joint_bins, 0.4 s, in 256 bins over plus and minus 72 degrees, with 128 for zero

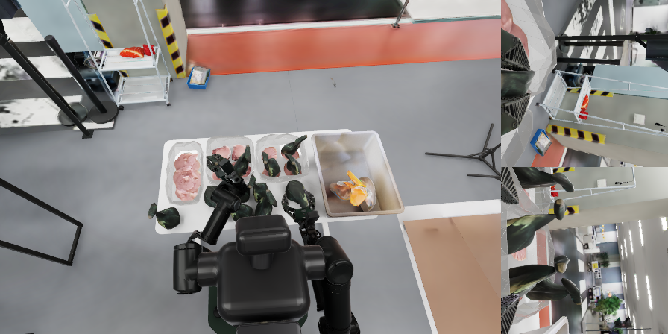R joints 40 -5 1 -128 -9 -6 6, 397 -198 193, 99 15 -2, 15 -98 -10, 95. L joints -18 8 -30 -104 30 20 76, 580 207 216, 78 58 -25, 61 -79 9, 25. Camera -132 31 1374, 49 -2 -87, -5 -100 -1

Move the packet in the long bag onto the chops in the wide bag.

128 128 128 128 128 128 128 255 128 130 126 132 130 123 129 157
